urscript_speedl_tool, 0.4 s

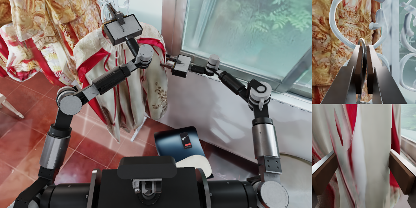R 48 826 872, -95 0 32, 32 0 95, 54. L -201 453 817, -51 -41 76, 83 0 56, 4. Camera 1558, 0 83 56, 100 -1 0

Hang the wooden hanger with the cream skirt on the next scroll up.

speedl(in_tool([-0.007, 0.003, 0.001, 0.00, 0.00, 0.00]), a=5) # right
rq_move(88) # right
speedl(in_tool([0.004, -0.001, 0.001, 0.00, 0.02, 0.00]), a=5) # left
rq_move(255) # left
